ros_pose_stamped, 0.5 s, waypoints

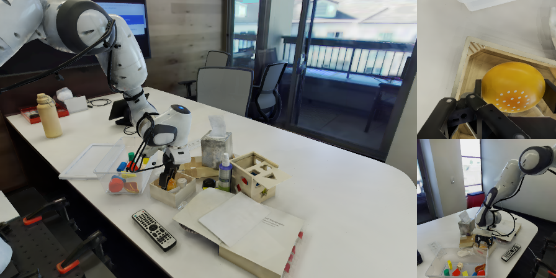R 590 76 38, -7 24 -97, 93 37 3, 71. Camera 41 -599 649, 69 58 -43, 64 -77 -1
pose: {position: {x: 0.5898, y: 0.0763, z: 0.0379}, orientation: {x: -0.555, y: -0.822, z: -0.082, w: 0.095}}
gripper: {position: 0.0711}

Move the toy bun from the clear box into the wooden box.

pose: {position: {x: 0.5904, y: 0.0771, z: 0.0380}, orientation: {x: -0.555, y: -0.822, z: -0.083, w: 0.095}}
gripper: {position: 0.0861}
